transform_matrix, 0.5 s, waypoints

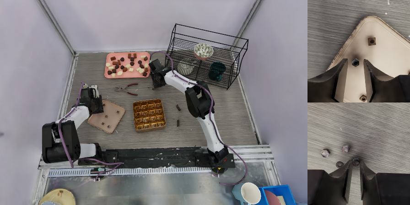R 457 -2 18, 47 18 -87, 34 -94 -1, 13. L 282 346 26, 55 10 -83, 18 -98 0, 29. Camera -133 0 939, 45 2 -89, 2 -100 -1
right matrix: 0.816 0.340 0.468 0.457 0.289 -0.940 0.179 -0.002 0.501 -0.011 -0.865 0.018; gripper: 0.013
left matrix: 0.819 0.178 0.546 0.282 0.147 -0.984 0.100 0.346 0.555 -0.002 -0.832 0.026; gripper: 0.029

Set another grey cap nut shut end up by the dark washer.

right matrix: 0.820 0.339 0.462 0.456 0.290 -0.941 0.176 -0.004 0.494 -0.010 -0.869 0.018; gripper: 0.000
left matrix: 0.816 0.191 0.545 0.280 0.161 -0.982 0.103 0.346 0.555 0.004 -0.832 0.024; gripper: 0.030
